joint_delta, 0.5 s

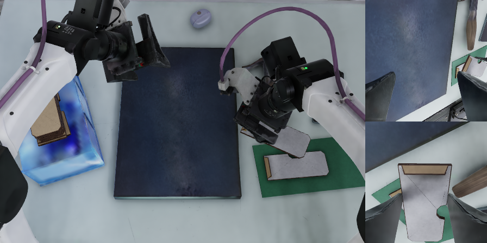R joints 20 102 77 -54 -14 -43, 322 -174 94, 11 29 -95, 90 -43 -2, 61. L joints -18 110 96 -41 20 -34, 421 85 176, 41 -50 -76, 3 -83 56, 84. Camera -4 2 880, 39 1 -92, 2 -100 0

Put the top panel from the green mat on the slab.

R558617652529604841488 L500500500500500500501
